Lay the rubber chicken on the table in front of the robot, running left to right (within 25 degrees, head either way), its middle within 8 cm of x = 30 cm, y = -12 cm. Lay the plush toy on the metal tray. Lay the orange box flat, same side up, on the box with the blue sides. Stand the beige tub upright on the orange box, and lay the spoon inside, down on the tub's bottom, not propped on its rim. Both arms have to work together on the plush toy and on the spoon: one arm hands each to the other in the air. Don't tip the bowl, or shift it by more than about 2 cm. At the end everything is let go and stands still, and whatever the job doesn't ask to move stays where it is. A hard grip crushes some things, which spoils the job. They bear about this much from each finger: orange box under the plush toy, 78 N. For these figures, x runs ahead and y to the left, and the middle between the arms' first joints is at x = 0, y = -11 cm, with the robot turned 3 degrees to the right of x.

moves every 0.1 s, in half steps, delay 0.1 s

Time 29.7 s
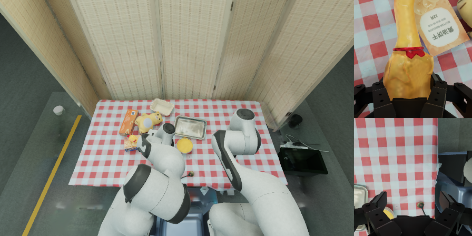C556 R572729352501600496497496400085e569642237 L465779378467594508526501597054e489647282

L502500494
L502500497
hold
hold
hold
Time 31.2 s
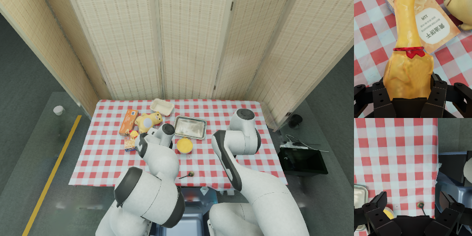C556 R572729352501600496497496400085e569642237 L465775377469594512545504589054e483644278

L517476485482554495490
L520478485482554495490
L520478485481556496490
L522478486482556497490
L525478485482556497490
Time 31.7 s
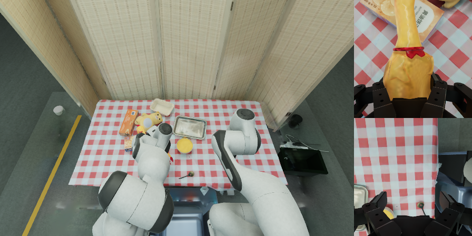C556 R572729352501600496497496400085e569642237 L468771374475596512572510569054e475640275

L526478484485556497490
L529478483485556497490
L531480483485554497490
L535482481483554496490
L538482480485554494490
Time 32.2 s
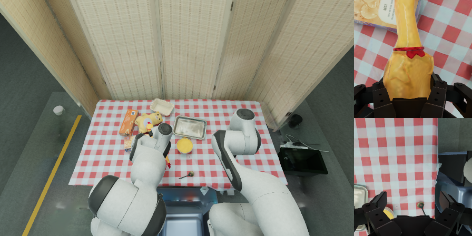C556 R572729352501600496497496400085e569642237 L472769370480597510591515540054e470638271

L544484479485554494490
L545486477486554493490
L549488475484554491490
L553490473484552491490
L553492473484552491490
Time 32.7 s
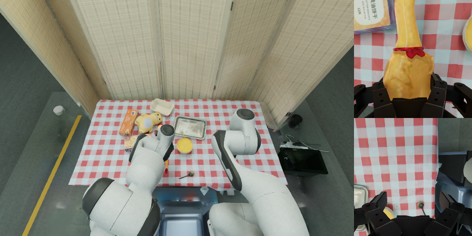C556 R572729352501600496497496400085e569642237 L478768366483598507598517505054e466637269

L553492476485552490490
L552494478484552489490
L548496480484552489490
L546498483484552489490
L545498485484552489490
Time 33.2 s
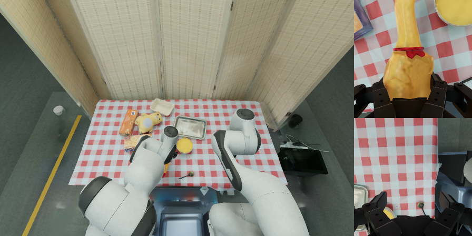C556 R572729352501600496497496400085e569642237 L484769360486599503595514471054e464637269

L544500486482552490490
L543500491482552490490
L541502494482554490490
L539502500482554490490
L535504505482554490490
